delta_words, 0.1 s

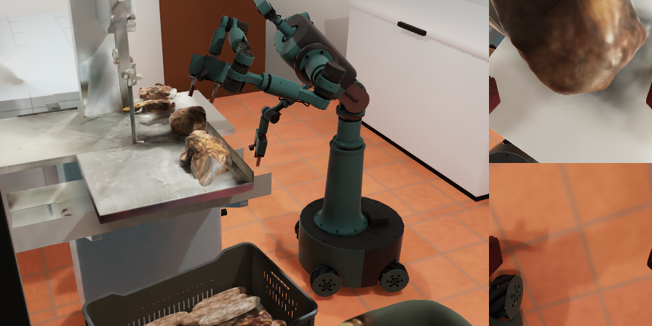R 65 1426 2735, -16 99 1, -8 -2 100, 86. L -159 798 2036, -29 88 -37, -84 -6 53, 86. Base. Camera 1410, 0 47 88, 100 0 0

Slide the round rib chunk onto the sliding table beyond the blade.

R right 0 L down 6 away 13 tipaway 0 close 1 B500500500
